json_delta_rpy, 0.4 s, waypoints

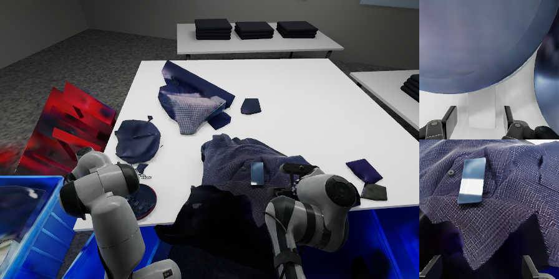R 348 -261 395, 46 3 -89, 1 -100 -3, 89. L 482 654 18, -3 3 -100, -56 -83 -1, 57. Camera -61 8 1096, 69 5 -72, 9 -100 2

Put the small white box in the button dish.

{"left": {"position": {"x": 5.0, "y": -5.7, "z": -2.3}, "rotation": {"roll": -1.2, "pitch": -1.6, "yaw": 1.1}}}
